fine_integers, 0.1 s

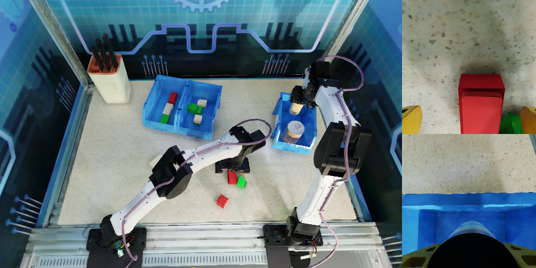R 504 -405 144, 51 -13 -85, -24 -97 0, 43. L 236 -107 32, -3 4 -100, -1 -100 -4, 73. Camera -118 22 918, 51 -2 -86, -2 -100 1
50357,-40541,14403,29362,-3587,8340,4302,23642,-10662,3152,-31051,179,401,7283

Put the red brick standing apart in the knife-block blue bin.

50327,-40664,11696,29094,-3916,8582,0,24013,-11976,2204,-31651,181,-89,7368
